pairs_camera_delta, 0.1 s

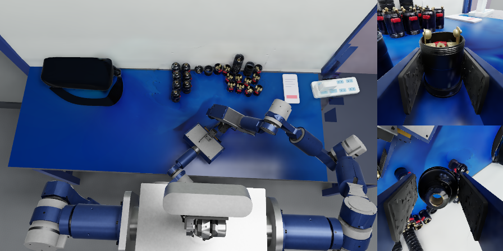R 97 -41 1187, -46 -16 87, -79 -38 -48, 40. L 152 -4 1337, 70 -58 42, 70 68 -21, 35. Camera 1297, 1 -30 -95

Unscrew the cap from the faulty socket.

R: position x=+0 y=+0 z=+0 grip=-40 | L: grip=+19
